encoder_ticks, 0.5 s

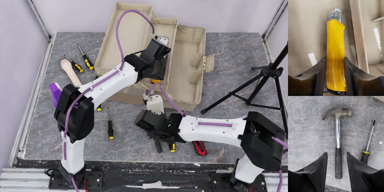R joints 67 95 59 -27 29 43, 193 8 74, 60 20 -78, 30 -96 -1, 36. L joints -41 112 96 -32 -12 -20, 400 -8 157, 62 -27 -73, -30 -95 9, 28. Camera -169 17 962, 50 3 -87, 2 -100 -3
2811,3125,2724,1743,2380,2539,36,1587,3320,3139,1681,1913,1816,28

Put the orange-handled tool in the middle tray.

2812,3127,2722,1751,2392,2530,36,1592,3324,3119,1731,1907,1830,0
